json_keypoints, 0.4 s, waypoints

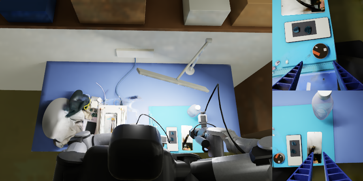R 205 -371 162, 34 0 -94, 0 -100 0, 24. L 148 -152 68, -4 -50 -86, -100 9 0, 73. Camera 50 -23 1340, 32 0 -95, 2 -100 0
{"right": {"points": [163.5, -371.4, 275.1, 204.5, -349.6, 162.3, 204.6, -393.4, 162.4]}, "left": {"points": [153.2, -92.0, 172.2, 101.8, -148.0, 68.4, 194.2, -156.4, 68.6]}}

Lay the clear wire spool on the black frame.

{"right": {"points": [163.7, -371.3, 275.2, 204.5, -349.6, 162.3, 204.6, -393.6, 162.5]}, "left": {"points": [140.5, -118.4, 122.8, 89.4, -174.2, 18.8, 181.4, -182.3, 19.0]}}
